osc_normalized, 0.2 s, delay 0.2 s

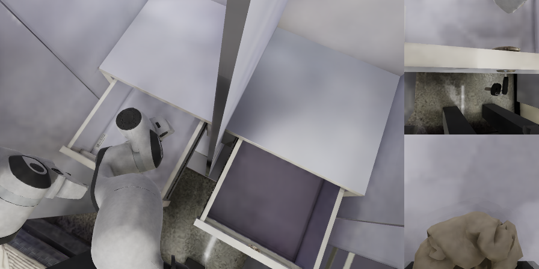R 561 213 -93, 0 0 -100, 85 -53 0, 59. L 331 334 18, 7 -30 -95, 0 -95 30, 77. Camera 460 -56 758, 25 13 -96, 46 -89 0

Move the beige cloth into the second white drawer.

[-0.028, -0.018, 0.248, 0.000, 0.000, 0.000, 0.55, 0.000, 0.000, 0.000, 0.000, 0.000, 0.000, -0.98]
